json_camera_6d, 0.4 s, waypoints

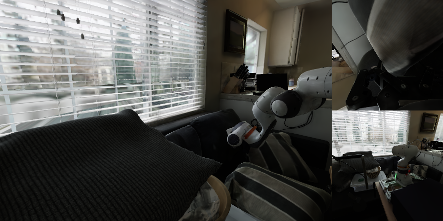R 572 236 1285, 47 18 87, -39 92 2, 87. Camera 376, -2 -98 -20
{"arm": {"position": [0.572, 0.236, 1.285], "rotation": [0.795, 0.343, -0.500, -0.386, 0.922, 0.020], "gripper": 0.087}}

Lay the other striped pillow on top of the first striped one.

{"arm": {"position": [0.572, 0.235, 1.292], "rotation": [0.808, 0.347, -0.476, -0.388, 0.921, 0.012], "gripper": 0.087}}
